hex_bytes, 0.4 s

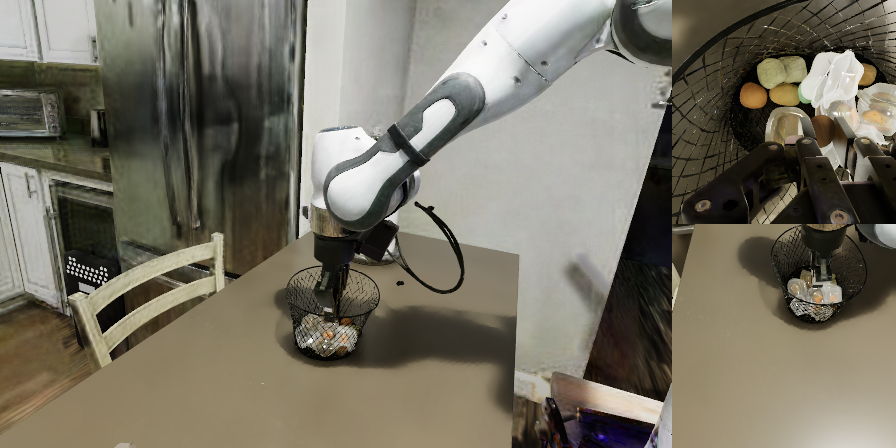R 18 423 712, 2 100 2, -31 2 -95, 20. Camera 481, 2 33 95, 100 -6 0

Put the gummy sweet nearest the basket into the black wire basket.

7FC7FB8017E77FA7FEFFF
